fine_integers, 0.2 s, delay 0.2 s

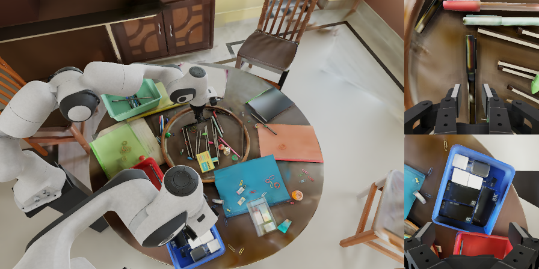R 332 -305 317, 0 0 -100, -100 -2 0, 85. L 721 91 59, -1 1 -100, -37 -93 0, 25. Camera 242 -466 1122, 35 38 -86, 74 -67 0
33200,-30463,31737,-22399,22025,49,8493,72102,9134,5942,-30835,5837,173,2509

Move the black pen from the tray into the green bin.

33204,-30464,31739,-22397,22026,49,8490,72378,8905,3904,-30900,5838,27,2512
